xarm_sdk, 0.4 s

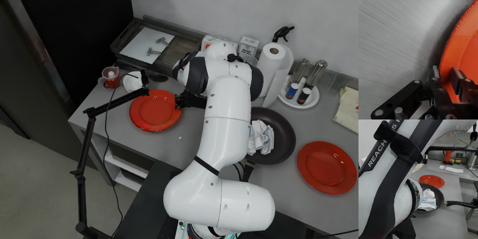R 537 331 24, -24 40 -89, -45 76 46, 21. Camera -210 11 1162, 50 21 -84, 40 -92 0
arm.set_servo_cartesian([536.6, 331.0, 23.6, 152.3, -0.3, -149.4])
arm.set_gripper_position(204)

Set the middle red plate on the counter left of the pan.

arm.set_servo_cartesian([535.4, 321.0, 54.4, 148.0, -0.1, -150.7])
arm.set_gripper_position(1)
